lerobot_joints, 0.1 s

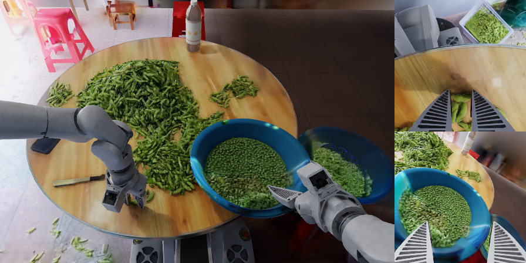R joints -139 -62 65 -168 114 -64 -56, 363 -259 231, 76 2 -65, 34 -86 37, 119. L joints -26 47 138 -112 30 -37 -44, 390 194 19, 0 0 -100, 27 96 0, 40. Camera 37 20 825, 63 -4 -77, -3 -100 3
{"right_j1.pos": -138.9, "right_j2.pos": -62.0, "right_j3.pos": 65.2, "right_j4.pos": -167.9, "right_j5.pos": 114.4, "right_j6.pos": -63.5, "right_j7.pos": -56.2, "right_grip.pos": 99, "left_j1.pos": -26.0, "left_j2.pos": 46.7, "left_j3.pos": 137.9, "left_j4.pos": -112.1, "left_j5.pos": 30.0, "left_j6.pos": -36.7, "left_j7.pos": -44.3, "left_grip.pos": 33}

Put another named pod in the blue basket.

{"right_j1.pos": -138.9, "right_j2.pos": -62.0, "right_j3.pos": 65.2, "right_j4.pos": -167.9, "right_j5.pos": 114.4, "right_j6.pos": -63.5, "right_j7.pos": -56.2, "right_grip.pos": 99, "left_j1.pos": -28.8, "left_j2.pos": 47.7, "left_j3.pos": 137.8, "left_j4.pos": -113.5, "left_j5.pos": 27.6, "left_j6.pos": -38.1, "left_j7.pos": -45.8, "left_grip.pos": 32}
